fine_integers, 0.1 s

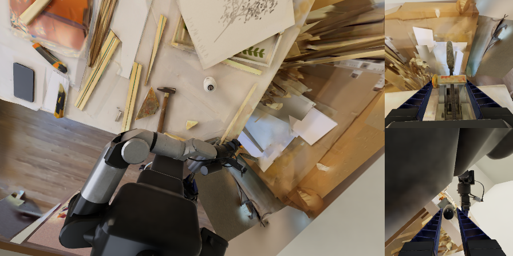R -9 -152 40, 90 35 26, 3 -65 76, 36. L 237 -297 34, -3 -77 -63, -100 4 0, 78. Camera 571 96 769, -38 -17 -91, 39 -92 1
-858,-15161,4047,13543,10133,21280,3627,23672,-29661,3445,16552,-17218,7842,7834

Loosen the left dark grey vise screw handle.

-871,-15168,4039,13526,10121,21298,3448,23688,-29654,3451,16571,-17199,7829,5043
